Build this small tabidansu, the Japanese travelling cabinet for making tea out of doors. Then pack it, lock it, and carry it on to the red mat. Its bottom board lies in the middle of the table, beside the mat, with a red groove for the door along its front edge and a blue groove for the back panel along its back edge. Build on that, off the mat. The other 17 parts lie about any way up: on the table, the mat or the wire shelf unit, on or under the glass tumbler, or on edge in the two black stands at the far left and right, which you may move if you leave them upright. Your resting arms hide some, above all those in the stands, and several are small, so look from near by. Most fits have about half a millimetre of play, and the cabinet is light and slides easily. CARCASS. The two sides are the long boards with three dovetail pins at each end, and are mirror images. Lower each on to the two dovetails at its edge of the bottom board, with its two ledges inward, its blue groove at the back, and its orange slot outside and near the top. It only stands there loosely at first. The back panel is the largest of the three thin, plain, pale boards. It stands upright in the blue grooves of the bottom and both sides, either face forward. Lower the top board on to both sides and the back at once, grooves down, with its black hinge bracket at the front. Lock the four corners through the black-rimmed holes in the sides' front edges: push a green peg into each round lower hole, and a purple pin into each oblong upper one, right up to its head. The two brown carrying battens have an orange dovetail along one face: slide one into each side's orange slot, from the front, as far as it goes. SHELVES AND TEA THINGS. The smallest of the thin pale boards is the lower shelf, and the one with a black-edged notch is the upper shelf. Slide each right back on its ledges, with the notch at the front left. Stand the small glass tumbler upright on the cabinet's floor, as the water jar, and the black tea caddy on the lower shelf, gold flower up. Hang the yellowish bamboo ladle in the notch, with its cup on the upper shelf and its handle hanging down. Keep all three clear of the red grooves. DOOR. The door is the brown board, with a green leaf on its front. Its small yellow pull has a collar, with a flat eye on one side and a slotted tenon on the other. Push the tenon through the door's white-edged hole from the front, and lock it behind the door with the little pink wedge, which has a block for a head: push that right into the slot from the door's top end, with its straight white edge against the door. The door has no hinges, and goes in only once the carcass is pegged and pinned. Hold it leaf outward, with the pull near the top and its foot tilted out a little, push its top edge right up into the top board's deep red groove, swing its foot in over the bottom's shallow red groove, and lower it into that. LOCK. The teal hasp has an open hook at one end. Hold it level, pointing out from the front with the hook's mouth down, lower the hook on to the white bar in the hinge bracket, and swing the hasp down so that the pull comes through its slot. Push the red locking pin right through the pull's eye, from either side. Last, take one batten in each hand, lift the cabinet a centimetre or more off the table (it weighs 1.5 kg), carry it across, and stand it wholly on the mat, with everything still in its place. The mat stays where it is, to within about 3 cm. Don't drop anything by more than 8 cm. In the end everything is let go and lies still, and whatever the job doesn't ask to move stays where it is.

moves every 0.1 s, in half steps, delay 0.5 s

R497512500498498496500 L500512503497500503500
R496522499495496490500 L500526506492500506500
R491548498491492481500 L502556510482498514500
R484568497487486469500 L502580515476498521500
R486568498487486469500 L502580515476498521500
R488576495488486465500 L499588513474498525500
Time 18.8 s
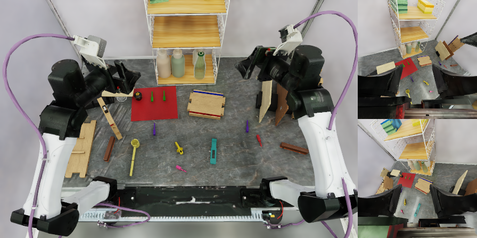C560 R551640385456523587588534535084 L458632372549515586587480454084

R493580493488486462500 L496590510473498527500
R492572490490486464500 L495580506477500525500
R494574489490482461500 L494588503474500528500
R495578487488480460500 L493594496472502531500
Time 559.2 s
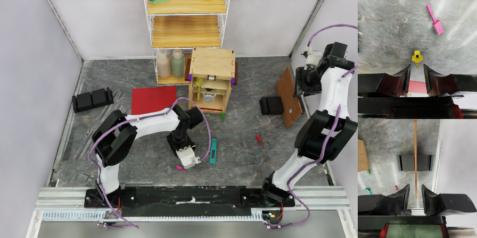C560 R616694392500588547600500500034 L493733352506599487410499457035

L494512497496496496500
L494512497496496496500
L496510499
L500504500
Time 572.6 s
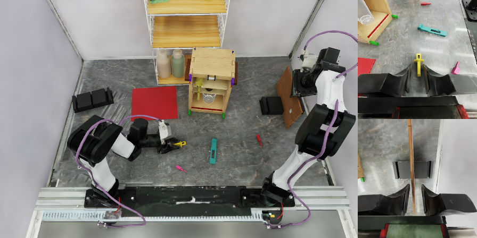C560 R618705398500587549600500499034 L494733355594529518519500402031

R501496501
hold
hold
hold
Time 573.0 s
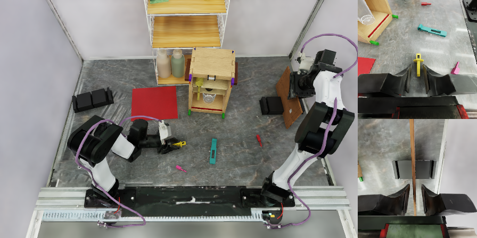C560 R617708398499588547600501500034 L494733355594529519520500402031

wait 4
R499496501500500500466 L499502499500500500468
R499496501500500500466 L499502499500500500468
R499498501500500500478 L499502499500500500480
R504496501500502497495 L499502499500500500493
R506498500500502497494 L499502499499500501492
R504498501500500497494 L499502499499500501492
R504496501
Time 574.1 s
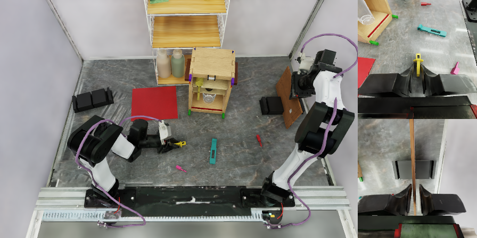C560 R616707398498588547600503500006 L494733355594529519520500402008

R504498501
R504496501
R504498501
R504498501
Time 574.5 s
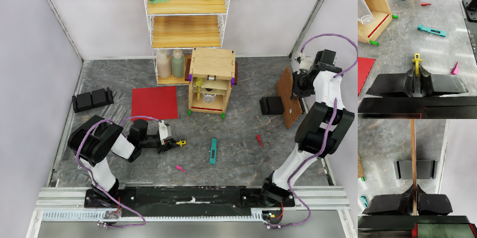C560 R616707398498588547600503500006 L494733355594529519520500402008

R504496501
R504498501
R503498500
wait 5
R503496500
R503494500
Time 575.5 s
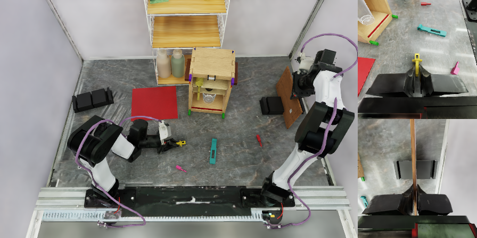C560 R616707398498588547600503500006 L494733355594529519519500402008

R501488501
R501482501
R501470501
R501460501
R496450496500502503494
R487444491500504506494
R473444476498508511494
R457444461495512520494
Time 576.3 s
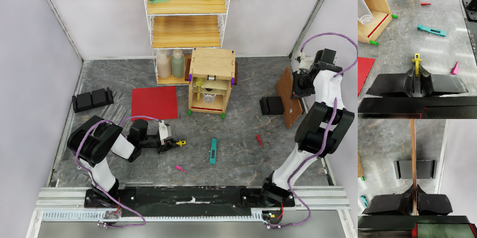C560 R616706398498589546600502500006 L494733355594529519519500402008

R435448441494516530494
R423440430495520536494
R428446443499516531494
R418458439497518536494
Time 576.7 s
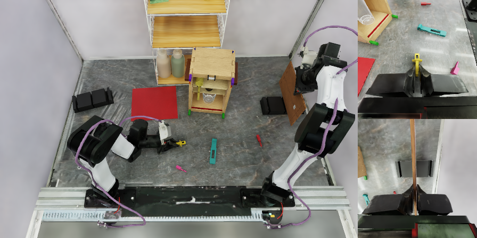C560 R618698399502588547600498499006 L494733355594529519519500402008

R409472436495518541494
R408486438492518544494
R399490430490520547494
R395492429488522549494
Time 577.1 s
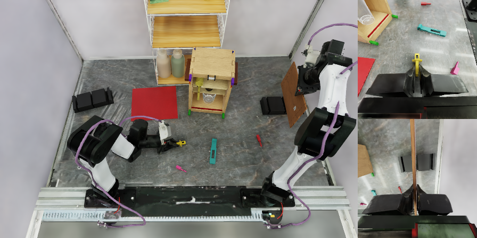C560 R613691391500590544599505491006 L494733355594529519519500402008

R402494435490520547494
R398492434488522549494
R396492433488524552494
R405498444488520546494
